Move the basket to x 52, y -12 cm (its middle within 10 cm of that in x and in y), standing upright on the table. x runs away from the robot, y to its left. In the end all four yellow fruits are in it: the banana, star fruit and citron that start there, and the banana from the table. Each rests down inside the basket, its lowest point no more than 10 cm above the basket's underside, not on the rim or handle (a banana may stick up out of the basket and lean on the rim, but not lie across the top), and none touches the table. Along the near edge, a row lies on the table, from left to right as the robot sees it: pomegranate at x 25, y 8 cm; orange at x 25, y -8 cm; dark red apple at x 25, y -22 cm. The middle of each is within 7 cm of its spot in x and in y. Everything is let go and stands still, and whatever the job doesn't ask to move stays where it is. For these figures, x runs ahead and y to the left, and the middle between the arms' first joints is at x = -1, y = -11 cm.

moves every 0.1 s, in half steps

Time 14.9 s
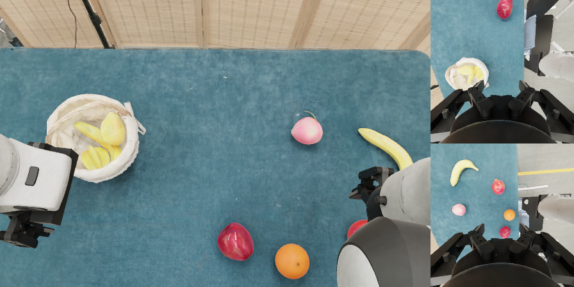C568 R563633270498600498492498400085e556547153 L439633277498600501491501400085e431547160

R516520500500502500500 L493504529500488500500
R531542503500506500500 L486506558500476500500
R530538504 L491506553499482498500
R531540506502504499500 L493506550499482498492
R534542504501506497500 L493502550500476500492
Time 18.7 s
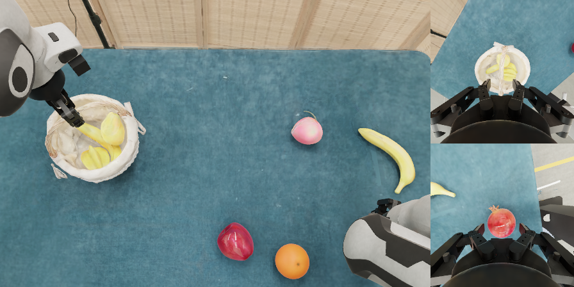C568 R597696271500600499472499404085e567543209 L428654329500600499565499424053e432543220

R499526503 L500518500503500501495
R499528503 L500520500
R499524503 L500518500
R499518503 L500512500
R499514503 L500510500
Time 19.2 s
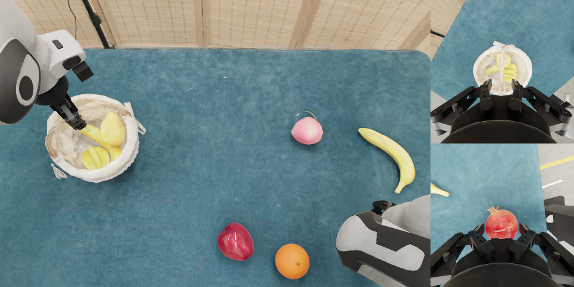C568 R596701271500600499472499404085e568545216 L428658329500600500565500424049e431544221

R501516502 L500510500
R501516502 L499512503
R500510500 L500508500
R498504501 L500506500500500500460
R500502500 L500502500500500500460
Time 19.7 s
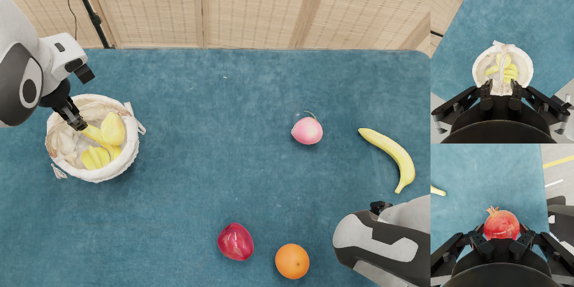C568 R596704271500600499472499404085e568546219 L428660329500600500565500424040e431544222

R501504502500500500460 L500502500500500500460
R500504500500500500460 L500504500500500500465
R501504502500500500460 L500504500500500500475
R500502500500500500460 L500502500500500500484
R500502500500500500460 L500500500500500500490
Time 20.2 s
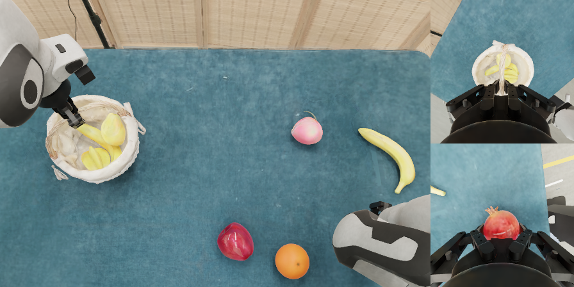C568 R596704271500600499472499404076e568546218 L428660329500600499565500424008e431544222

R500502500500500500460 L499498503500500500492
L500498500500500500493
L500498500500500500493
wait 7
R498472501 L500494500
R498442501 L500486500500496500493
R497434499 L500484500
R489436492 L503482501500496500493
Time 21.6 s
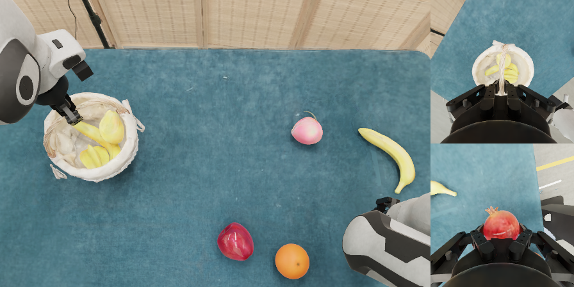C568 R596694272500600500472499404076e566542207 L428658329500600499566500425008e431544221

R482442492 L504482500500494500493
R475426496 L505476502500494500493
R484444495 L504482500
R473458492 L511484499500494500493
R457462492 L520482498500490500493
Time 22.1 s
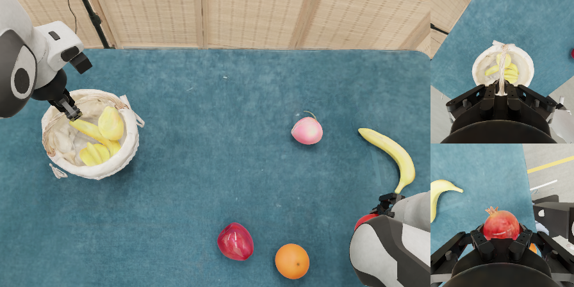C568 R590682271500600499472499404076e563540192 L429653329499600499570500429008e432543219

R442444494 L527474499500490500493
R462456494 L518480499
R461478492 L520494498500494500493
R445486492 L527500499500492500493
R422478491 L538496499500492500493
